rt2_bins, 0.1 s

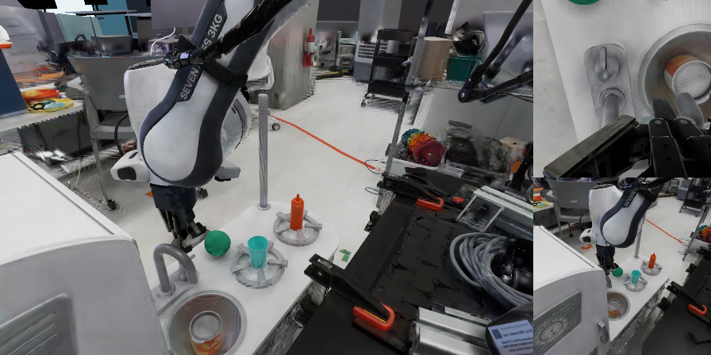R 634 147 148, -1 1 -100, -99 12 1, 1. Camera 240 375 568, 54 -66 -52, -77 -63 0

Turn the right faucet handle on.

0 128 128 128 128 128 128 254
